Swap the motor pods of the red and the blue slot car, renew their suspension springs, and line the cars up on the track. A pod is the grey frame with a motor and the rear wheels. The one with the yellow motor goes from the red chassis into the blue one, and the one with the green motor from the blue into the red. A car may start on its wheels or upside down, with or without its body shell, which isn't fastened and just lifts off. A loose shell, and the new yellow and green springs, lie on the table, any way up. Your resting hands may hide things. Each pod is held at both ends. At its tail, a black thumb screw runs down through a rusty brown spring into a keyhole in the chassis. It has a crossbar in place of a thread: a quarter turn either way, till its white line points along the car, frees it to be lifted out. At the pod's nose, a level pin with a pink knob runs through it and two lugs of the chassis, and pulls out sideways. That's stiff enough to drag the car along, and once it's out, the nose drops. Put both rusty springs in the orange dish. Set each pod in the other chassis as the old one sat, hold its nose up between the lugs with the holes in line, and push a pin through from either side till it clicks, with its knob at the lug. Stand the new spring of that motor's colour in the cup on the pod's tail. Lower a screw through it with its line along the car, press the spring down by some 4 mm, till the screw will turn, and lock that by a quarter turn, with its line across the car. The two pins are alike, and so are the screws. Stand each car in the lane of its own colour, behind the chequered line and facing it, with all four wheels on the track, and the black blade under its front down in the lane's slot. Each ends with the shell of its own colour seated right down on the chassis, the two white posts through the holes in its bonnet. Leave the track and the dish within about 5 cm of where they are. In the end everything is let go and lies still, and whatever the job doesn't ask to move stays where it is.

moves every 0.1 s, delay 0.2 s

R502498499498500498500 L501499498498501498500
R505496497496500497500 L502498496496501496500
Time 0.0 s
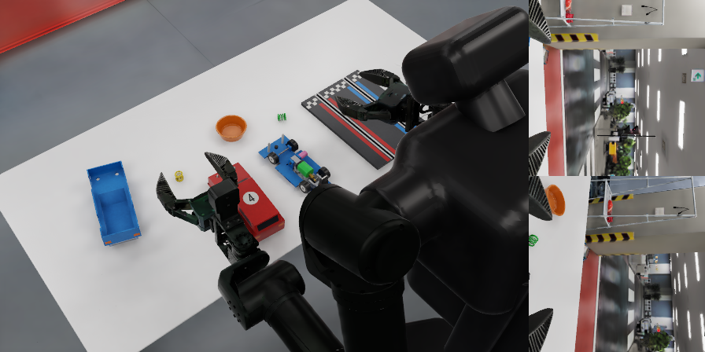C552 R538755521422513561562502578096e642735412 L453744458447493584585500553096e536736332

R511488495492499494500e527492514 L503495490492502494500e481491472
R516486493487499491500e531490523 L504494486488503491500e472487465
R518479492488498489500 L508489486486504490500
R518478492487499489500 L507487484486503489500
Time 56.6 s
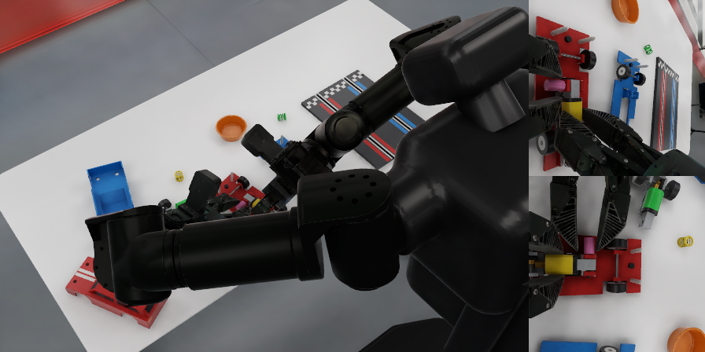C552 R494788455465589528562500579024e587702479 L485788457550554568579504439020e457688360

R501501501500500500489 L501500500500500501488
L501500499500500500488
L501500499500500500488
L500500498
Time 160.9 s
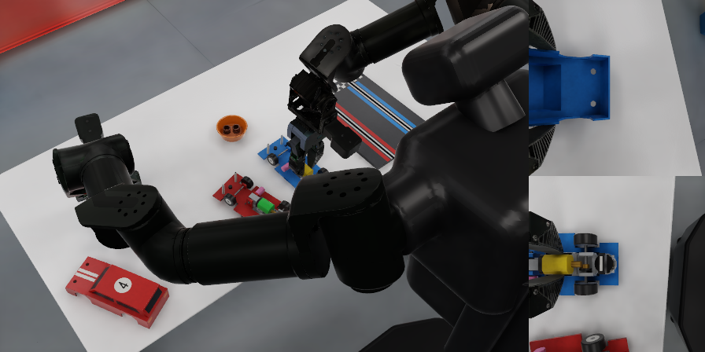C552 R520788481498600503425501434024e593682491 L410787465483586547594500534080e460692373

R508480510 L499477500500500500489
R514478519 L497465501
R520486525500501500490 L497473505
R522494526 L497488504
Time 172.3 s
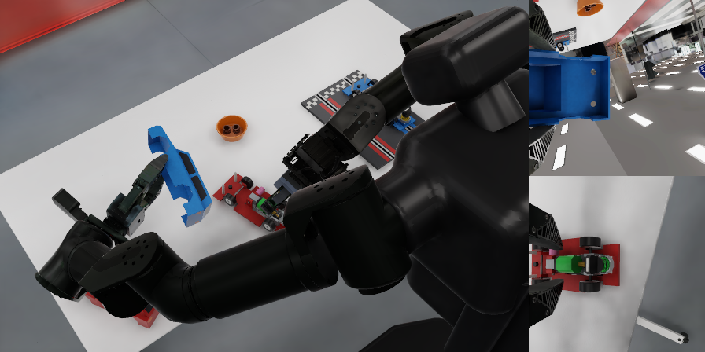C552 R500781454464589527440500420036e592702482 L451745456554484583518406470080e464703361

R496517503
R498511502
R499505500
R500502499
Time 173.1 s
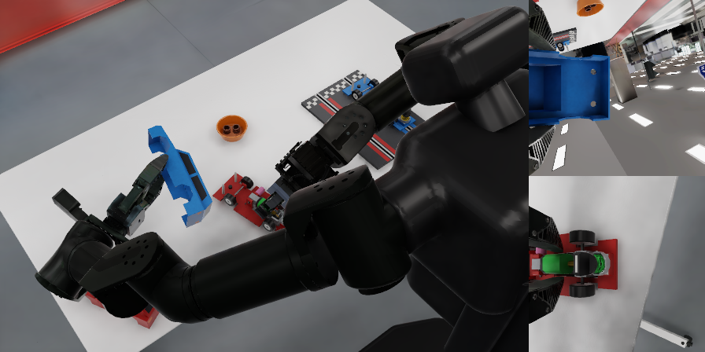C552 R497788456465589528439500421027e590703480 L452745456554484583518406470080e464703361

R500493500500500500489
R501486500500500500489
R507480509
R513478519500501501490e521494512
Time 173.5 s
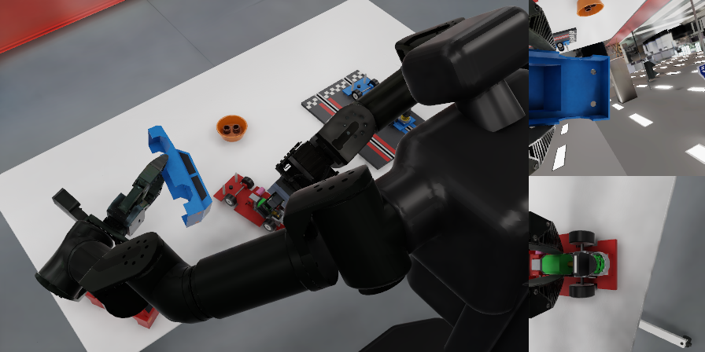C552 R498787456465590528439501421024e591703480 L452745456554484583518406470080e464703361

R520486527500503500490e527496513
R522494526
R524498526500502500490
R514497519
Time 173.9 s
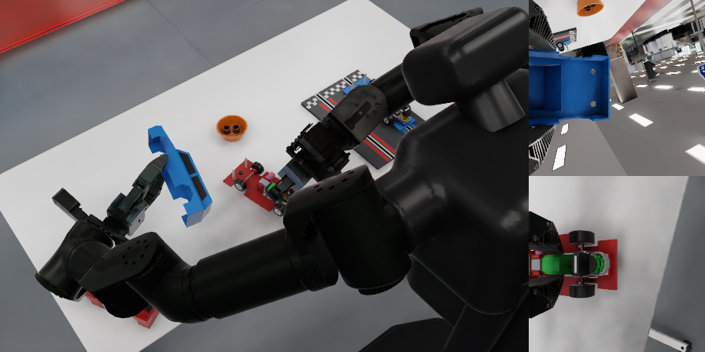C552 R504782463466590528438501422024e598701485 L452745456554484583518406470080e464703361

R514496519500502501490
R519496523
R524497530500502501490
R514496520
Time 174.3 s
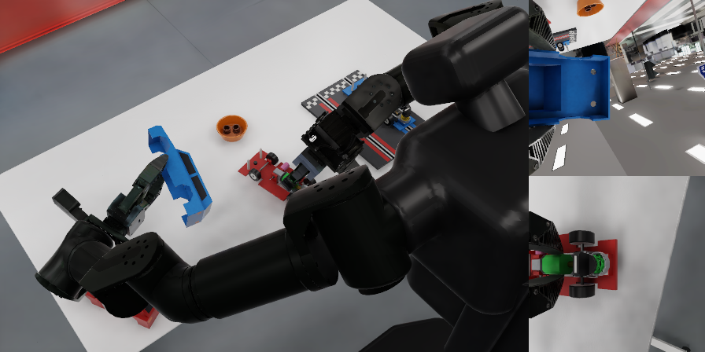C552 R512782471467590528436500423024e607699488 L452745456554484583518406470080e464703361

R514496520501502500490
R518496523
R524496530500503501490
R515496520
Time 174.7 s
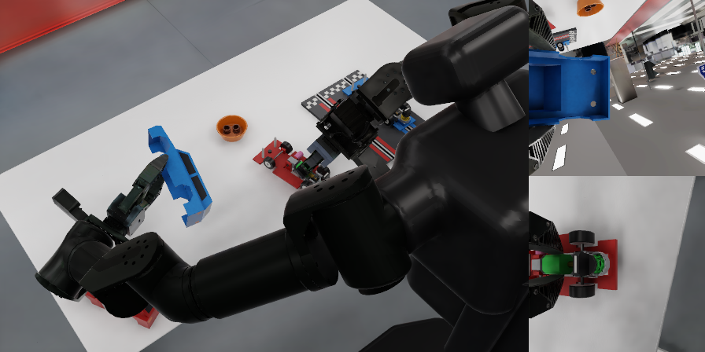C552 R520783479468590528435501424024e616696491 L452745456554484583518406470080e464703361

R515496520
R518496523500501501490
R524496532501503500490e526494499
R514496520e517498498
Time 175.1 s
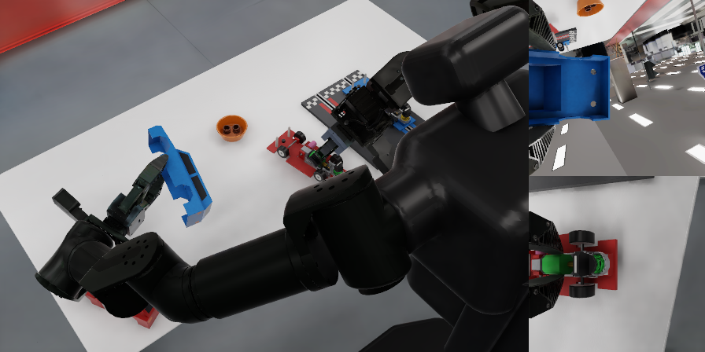C552 R528783488468590528433499426024e625693492 L452745456554484583518406470080e464703361

R515497519500503500490
R520498523500503500490
R524497531501504500490
R515496522
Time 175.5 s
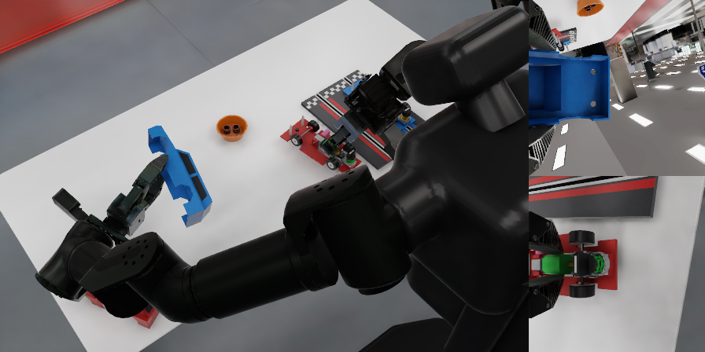C552 R536783496470591529431500427024e632690492 L452745456554484583518406470080e464703361

R515496522500503501490
R517497523500504501490
R520496527501505500490
R515496521500503500490
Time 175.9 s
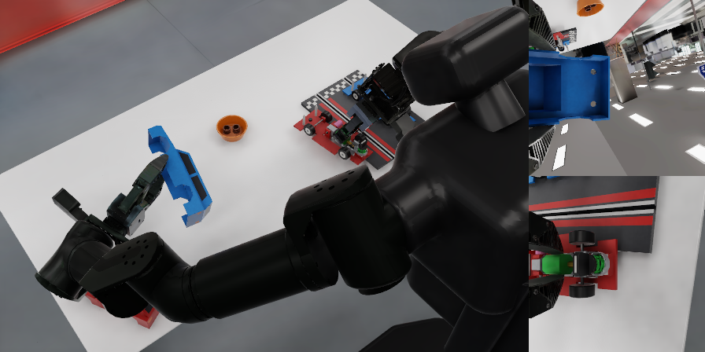C552 R544783505471591529428500430024e639687491 L452745456554484583518406470080e464703361

R508496514
R506496512501503501490
R506496511500503501490
R507497511
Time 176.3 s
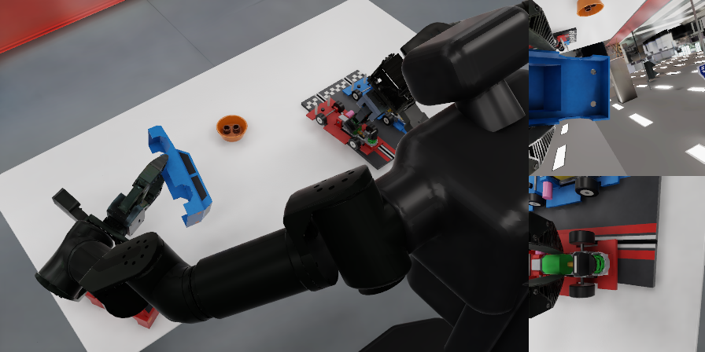C552 R550783511473591531426500433024e643685491 L452745456554484583518406470080e464703361

R505497510501502500490
R504496510501503500490
R503496509
R503496510
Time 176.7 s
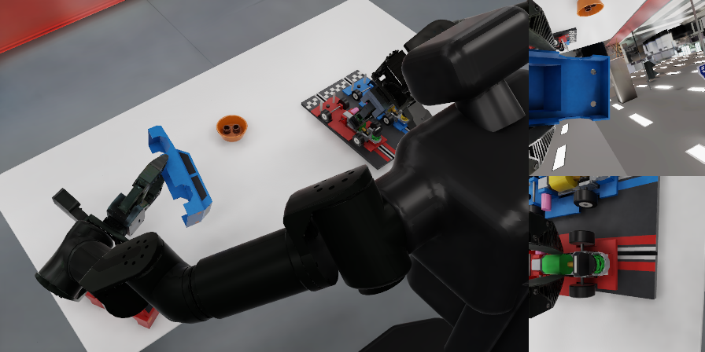C552 R553783514474591531424500435024e645684490 L452745456554484583518406470080e464703361

R503496509501502501490
R502496508
R500497505
R499497503
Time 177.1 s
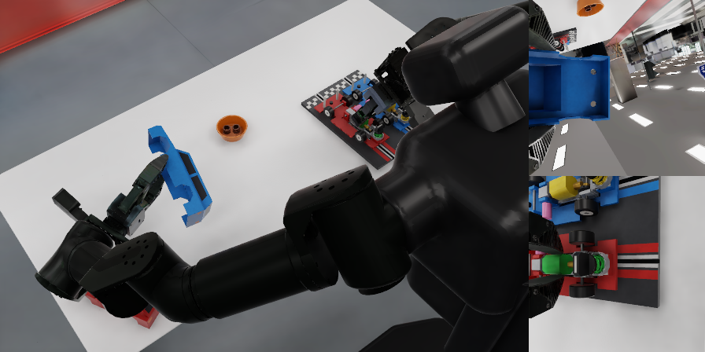C552 R555783517475591532422500437024e646684490 L452745456554484583518406470080e464703361

R499497503
R499497503
R499497503
R499498502
R499498501
hold
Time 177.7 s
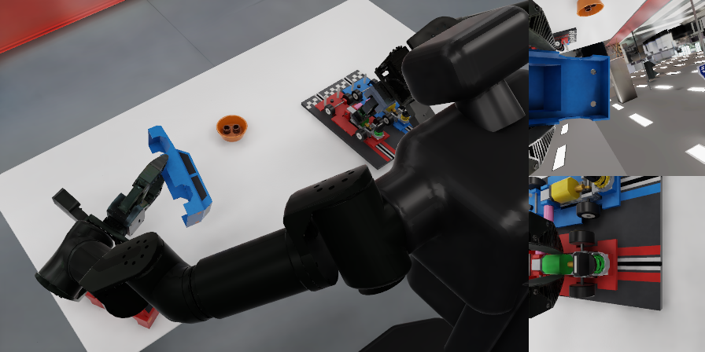C552 R555783517474591532422500437024e646684490 L452745456554484583518406470080e464703361

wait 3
R500501501
R500502501
R500505502499501501490
R500507502
R501509501
R500509499
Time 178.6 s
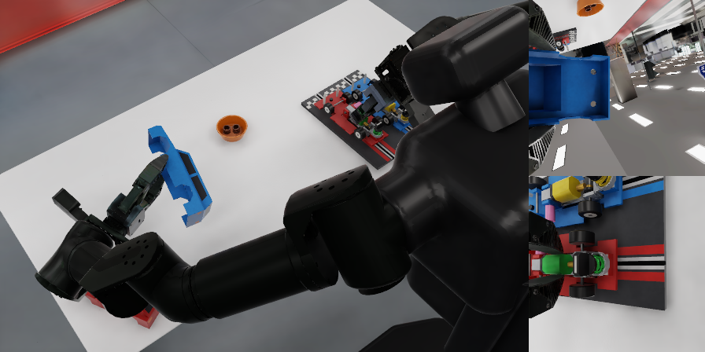C552 R554783518473591532422499438024e646684490 L452745456554484583518406470080e464703361

R501509497
R501507498
R501505498
R501503499
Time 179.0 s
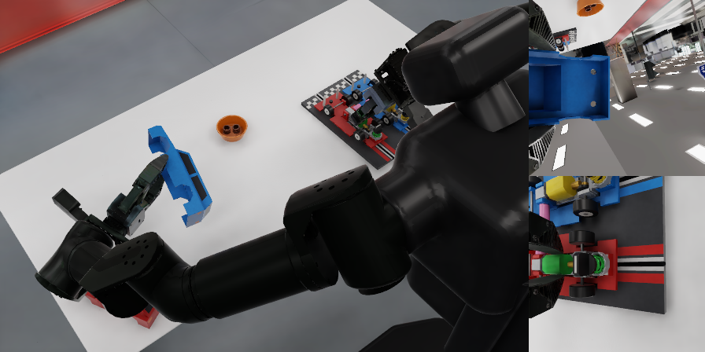C552 R554785519473591532421499438024e645685490 L452745456554484583518406470080e464703361

R501502498
R501502498500500500514
R501503498500500500513
R501503498500499500511
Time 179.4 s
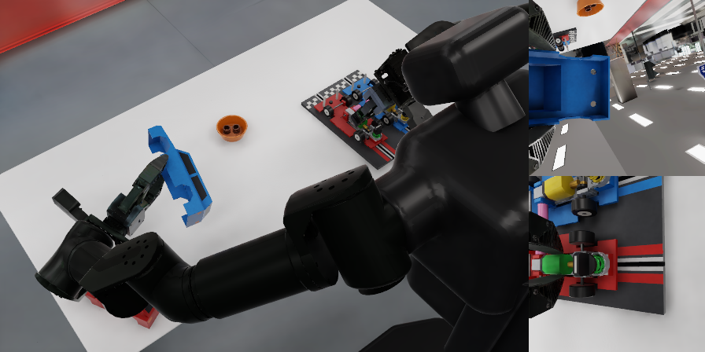C552 R554785519473591532421499438025e645685490 L452745456554484583518406470080e464703361

R501502498500499500505
R501501499
hold
hold
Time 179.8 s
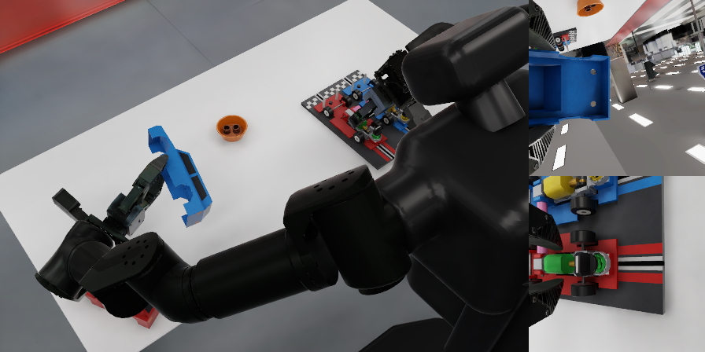C552 R554786518473591532422498438036e646685490 L452745456554484583518406470080e464703360

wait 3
R502493497 L507488505498499496490
R504486495 L514476511496498492490
R502488498 L511480505498500495490
R495485495499501502540 L517492508498500494490
R490480489497501504540 L524499516495498491490
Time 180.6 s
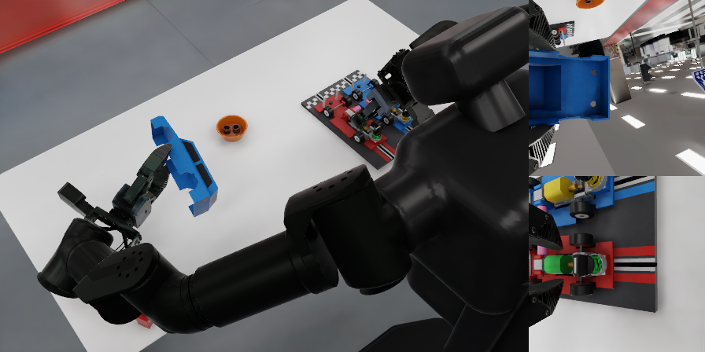C552 R556784517473591532422499438036e647684490 L454740459551484584512404474080e463702355

R486475489497500505539 L532499519495499489490
R481477488496500506522 L527498516496499489490
R475478485494500508511 L525498515496498489490
R472479484494500509500 L524499515496498489490
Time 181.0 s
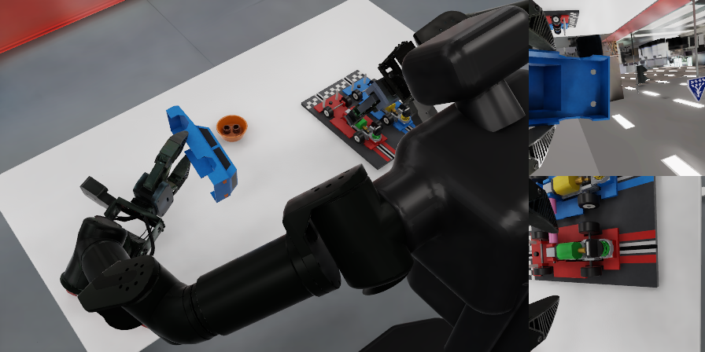C552 R552777512469591528422492438077e649682489 L463739466547483587500402480080e464704352

R481485491497500506500 L516499508498500493490
R481485489496500505500 L514499508498499493490
R475482485493501507500 L514499511496498490490
R470478483493500509500 L520500511496499489490
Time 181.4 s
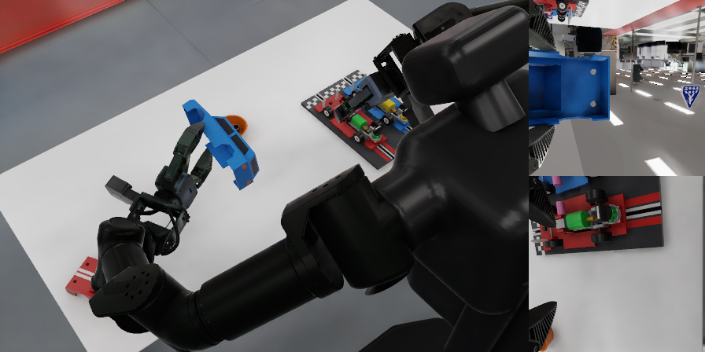C552 R544770506461590521423480440084e649681490 L471739471542481589488402485080e466707351

R481485490496500506500 L513500507498499493490e508510497
R481485489496500505500 L513504507498499493490e510513500
R475482485494500507500 L513507510497498490490
R470478482493500508500e492508501 L517509512497498488490
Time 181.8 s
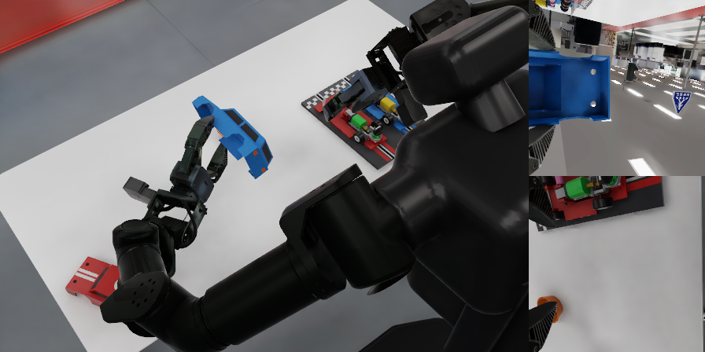C552 R536764500453587513424468443084e647681490 L477739476538481591475404490080e469711350

R481485489496500505500e495507500 L511507507498499493490
R481486488495500506500 L508508502499500497490
R476483484492500507500 L503508502499500497490
R475481484492500508500 L504509502499500497490
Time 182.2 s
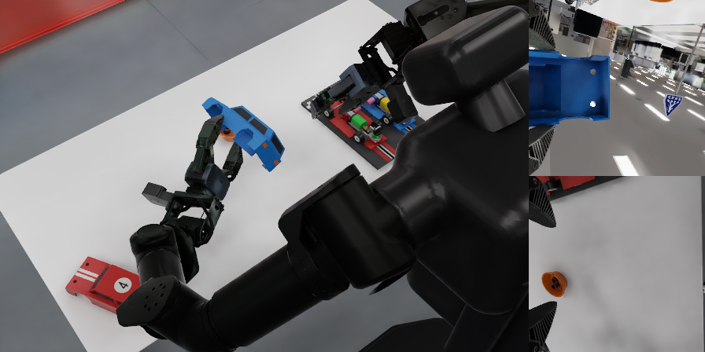C552 R527758494446584506427457446084e645683491 L482742479533479592464407492080e473715351

R475481486490500509500 L502505501
R474481484488500510500
R481487490492500507500
R483488491490500507500
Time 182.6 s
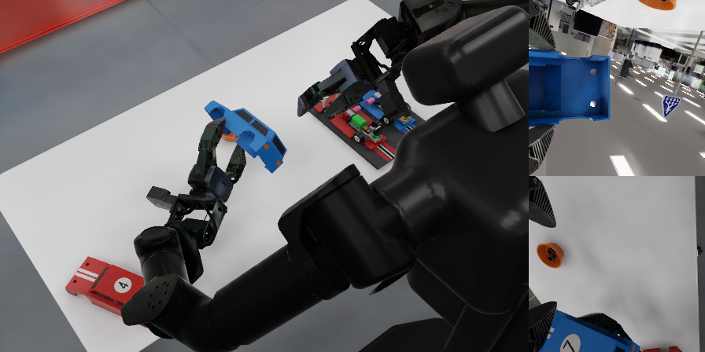C552 R517750486436577494434441453084e642684491 L483745480533479592461408493080e474717353

R480485488486499510500
R487491494492500506500
R489493495492500505500
R485488491487499508500
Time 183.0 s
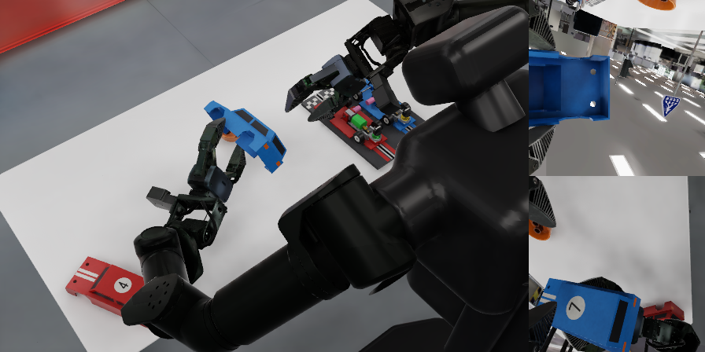C552 R510745481428567482442428463084e640686492 L483745480532479592461408493080e474717353

R490493496491499506500
R491495497492499505500e495510498
R490492495489499507500
R490493496489499506500
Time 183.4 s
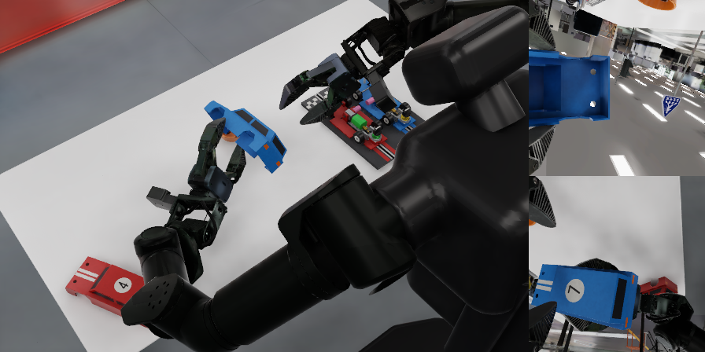C552 R506742478423558472449418473084e638688491 L483745480532479592461408493080e474717353

R493496498492499504500
R493495498493499504500
R494495498493499504500
R493495498493499504500
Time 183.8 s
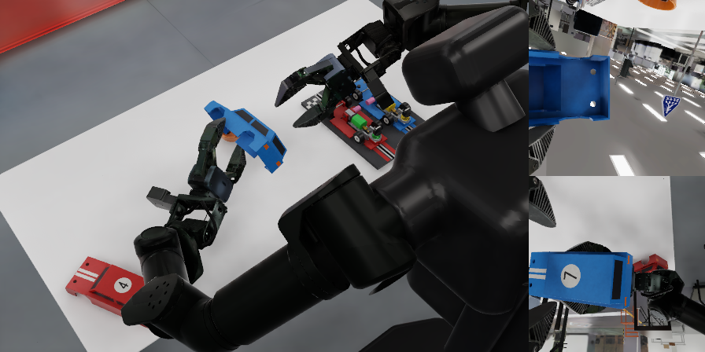C552 R503740475420547462456412484084e636691491 L483745480533479592461408493080e474717353

R494495498494499504500
R495497499496500502500
R497498500
R498498500
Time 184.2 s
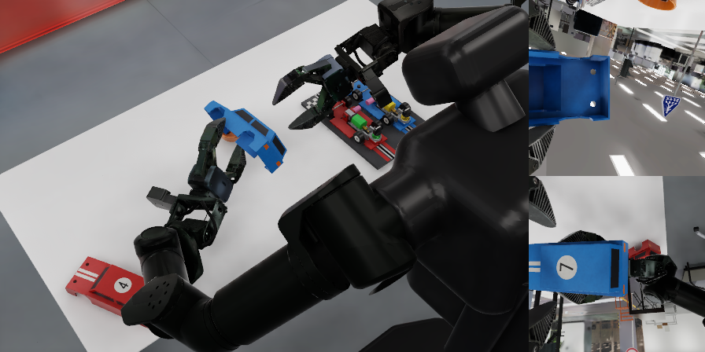C552 R501738474419539457460409492084e633693491 L483745480533479592461408493080e474717353

R498498501
R499498501
R499498501
hold
hold
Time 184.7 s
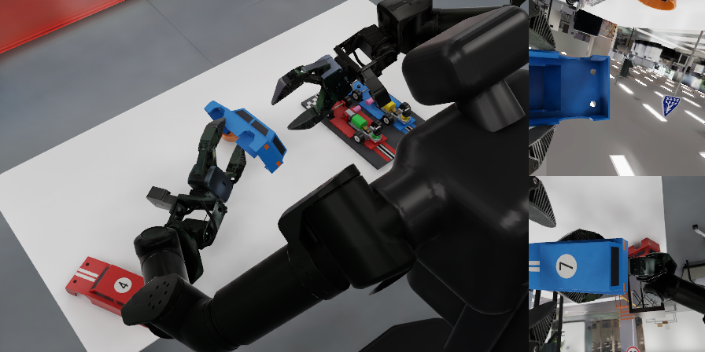C552 R501738474419539457460409493084e632693491 L483745480533479592461408493080e474717353

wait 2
R495501498
R491503496
R488505493
R487507493
R489508492
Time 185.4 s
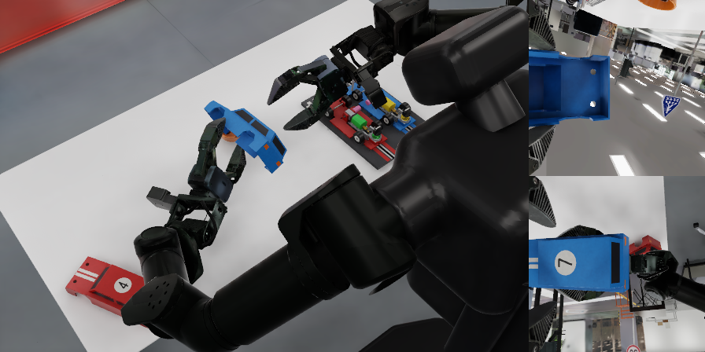C552 R498738473418538457461408493084e631694491 L483745480533479592461408493080e474717353

R491507494
R493506495
R494505496
R495505496
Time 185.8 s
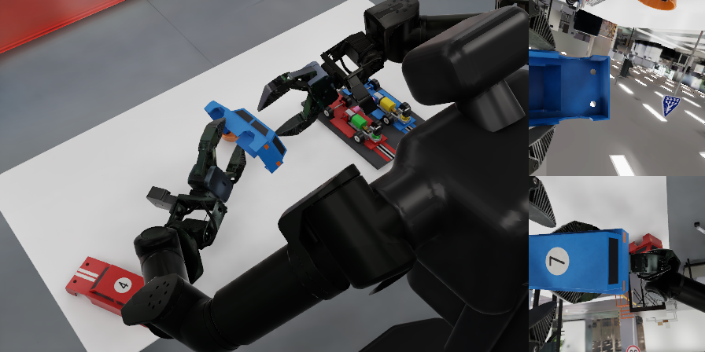C552 R493740470418538457461408493084e627696490 L483745480533479592461408493080e474717353

R495506496
R495506496
R497505497
R499503499
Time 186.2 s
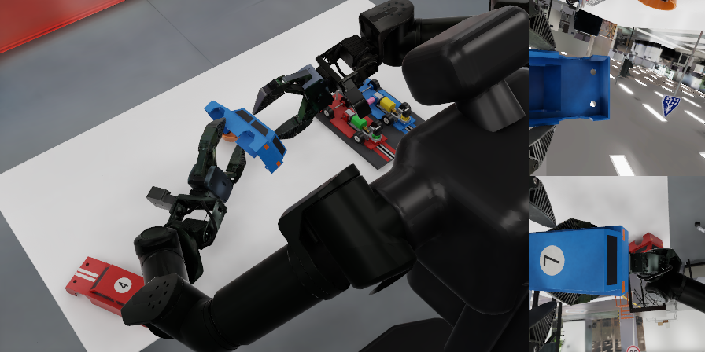C552 R491741469418538457461408493084e625697490 L483745480533479592461408493080e474717353

R500502500
R500502499500501500468
R500502499500501500468
R502502498500500500473
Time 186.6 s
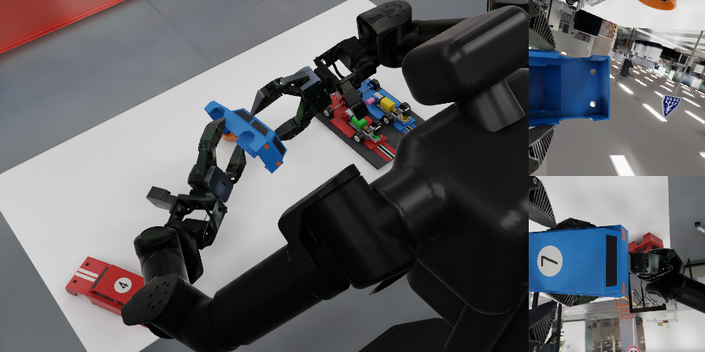C552 R490741469418538457461408493082e624697490 L483745480533479592461408493080e474717353

R501500499500500500488
R500499499500500500489
R500499499500500500489
R500499499500500500489
hold
L500501500499500500516
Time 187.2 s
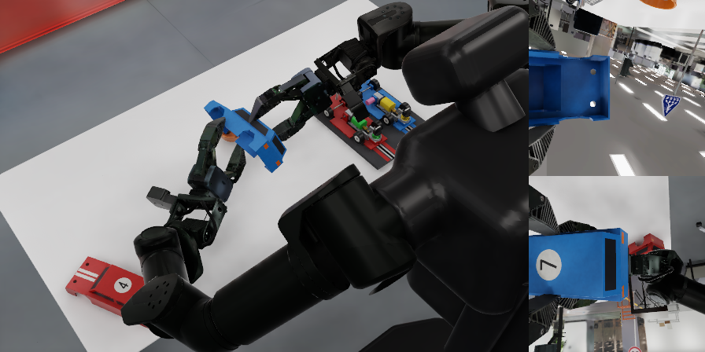C552 R490742469418539458460408493064e624698490 L483744480532479592461408493080e474717353

L500501500499500500516
L499500499500499500514
L498500499500499500507
L497501493
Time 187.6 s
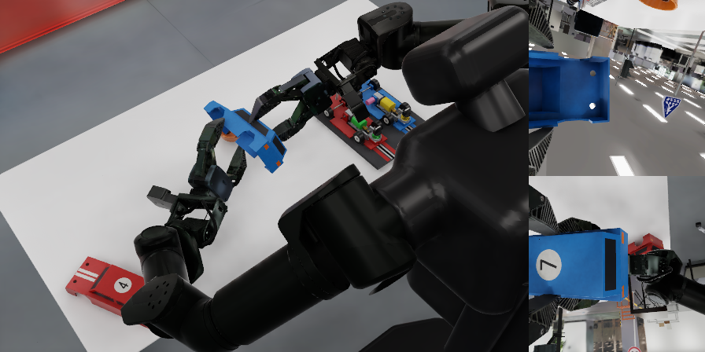C552 R490742468418539458460408493064e624698490 L483745480533480592461408493091e474716352

L494502487
L490506477499500500488
L487508470499500501488
L488508474498500501490
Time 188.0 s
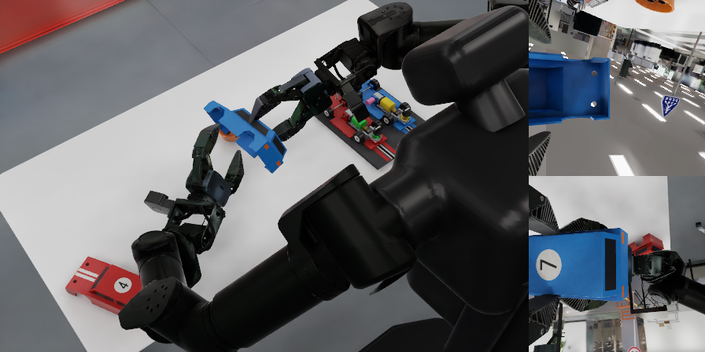C552 R490742468418539458460408493064e624698490 L482745476532480592461408493095e473715350

R504502504501500499490 L485509477495499503495
R509503508503500498490 L480510475492499505500
R510504510504500498490 L479509476492499506500
R517506514506500496490 L480508478491500506500
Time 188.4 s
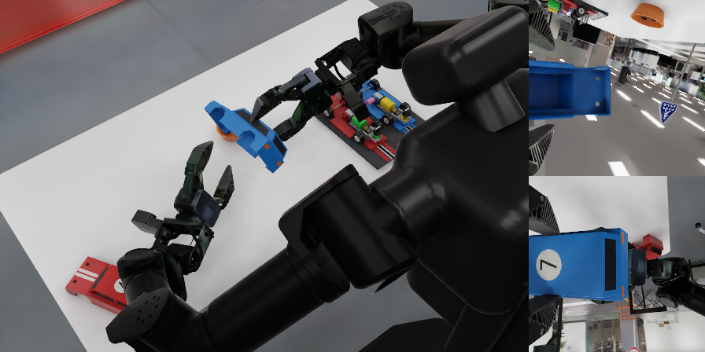C552 R491742469418540458460409492064e625697490 L476749465533486593464407498084e471711343

R526509519508500493490 L479510477489500506500
R528509522509500492490 L477509477490499507500
R527508521509500493490 L480509478490500507500
R528508521509500493490 L480509479490500507500
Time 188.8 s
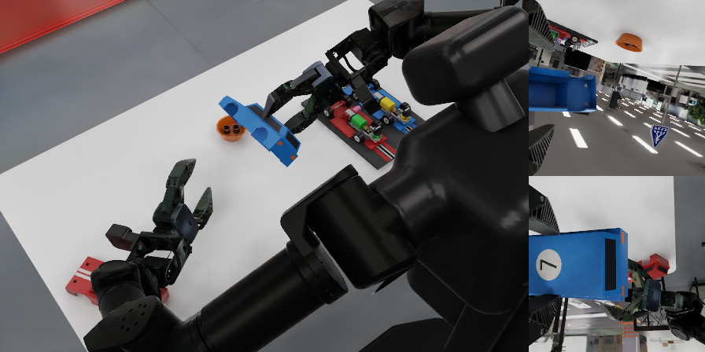C552 R499745476422549462453413484064e630694491 L467754455533503594473404512084e467703335

R529509522509500492490 L478508478490500507500e497486488
R519505514506500495490 L486504487494500504500e499493493
R519505514506500495490 L485504487495500504500
R525509518508499493490 L483509481491501506500
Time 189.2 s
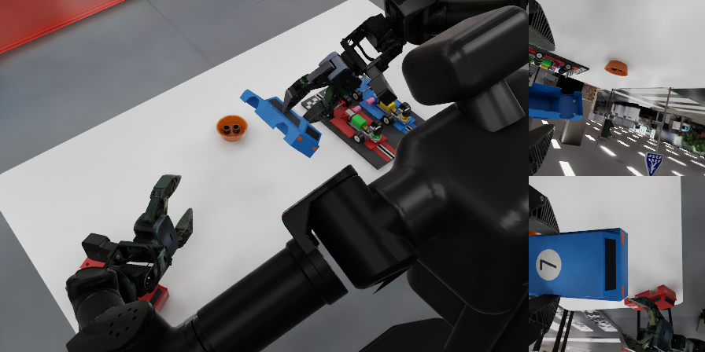C552 R510748484427561469445421474064e636689492 L459757447532519593482405526084e465696330

R529509523509499492490 L476510478489500507500
R519506515506500495490 L485504487494500504500
R519506516506500495490e507499498 L486505486494500504500
R525509518507499492490e507498498 L482509481491501506500
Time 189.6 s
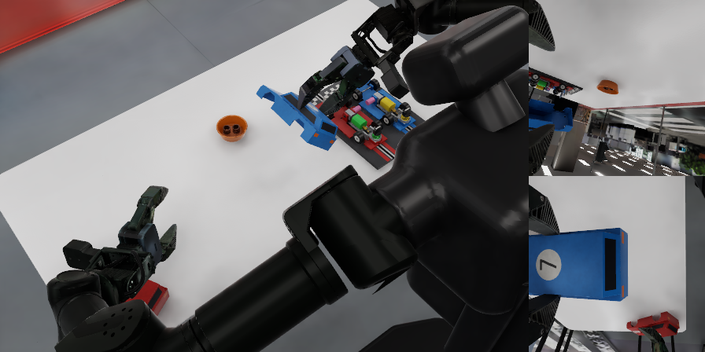C552 R519751491433570475438429466064e640685492 L452761439531533589489408537084e464692328

R528508524508500492490 L476509478490501507500
R518504517506500495490 L485504487494500504500
R518504517506500495490 L486504488494500505500
R525508520507499492490 L485507485491501506500
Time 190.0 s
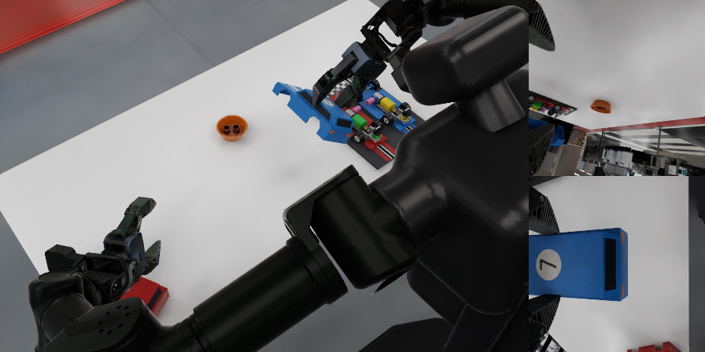C552 R528755498441578481433439459064e643684491 L445764431530545584496412548084e463689327

R530509524508499491490 L481506483490502507500
R519506516506499495490 L488503490494501504500
R519506516505499494490 L488502492494500504500
R526508519506499492490 L488505488491501505500
